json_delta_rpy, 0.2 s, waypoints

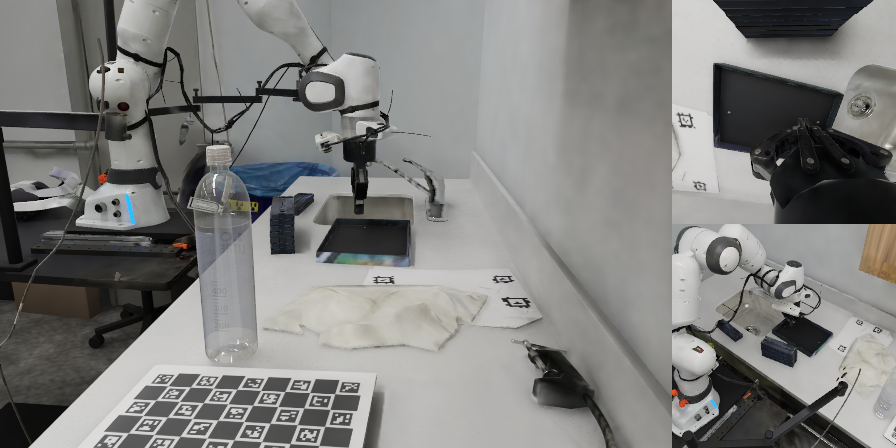R 558 -48 70, -1 1 -100, -17 99 1, 5. Camera 635 -1264 387, -10 95 -28, 99 11 -1

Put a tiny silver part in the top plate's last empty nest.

{"arm": {"position": {"x": -55.0, "y": -9.5, "z": 30.8}, "rotation": {"roll": -0.7, "pitch": -0.4, "yaw": 0.7}, "grip": 0.00}}
